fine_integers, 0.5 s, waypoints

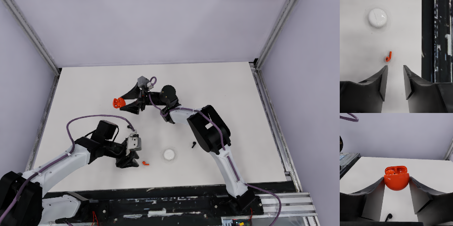R 400 146 190, -8 98 20, 100 7 3, 49. L 183 93 81, -6 -80 -60, -99 -4 16, 31. Camera -83 -31 918, 50 -2 -86, -4 -100 0
39959,14633,18978,-9929,-11049,-12565,4929,18301,9329,8055,17290,-15237,6953,3110

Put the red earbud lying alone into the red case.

40027,14641,18430,-9998,-11123,-12355,697,19259,7550,5114,15330,-16668,8480,3088
